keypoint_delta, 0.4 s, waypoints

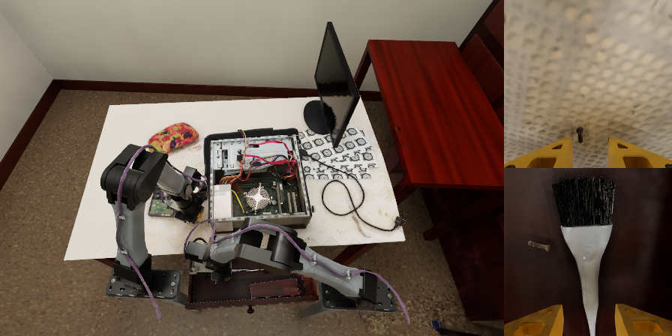R -103 1033 199, 0 100 -1, -4 1 100, 28. L -211 982 375, 13 99 -7, 43 1 90, 17. Camera 1003, 0 85 52, 100 0 0

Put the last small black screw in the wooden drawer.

R502445500500501496499501505 L498503496500501502497500494
